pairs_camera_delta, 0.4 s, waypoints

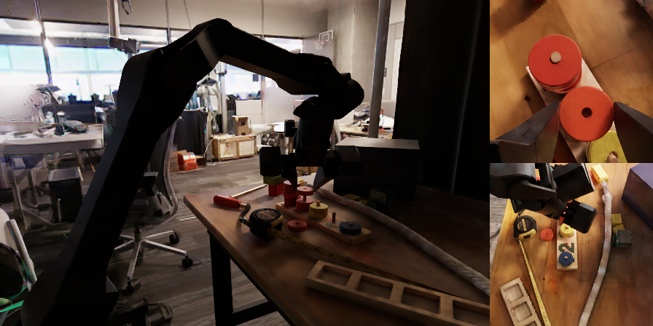R 122 48 642, 1 72 69, 100 -1 0, 33. Camera 249, -2 -98 -21

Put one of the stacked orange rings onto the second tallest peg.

position x=+0 y=+12 z=+2 rotation rx=+0.0 ry=-0.3 rz=-0.1 grip=-4
